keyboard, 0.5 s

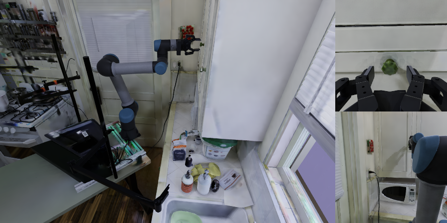R 210 334 1264, 100 0 8, 0 100 0, 55. Camera 1055, 0 58 81, 100 0 0

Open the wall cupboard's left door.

> a1 x55
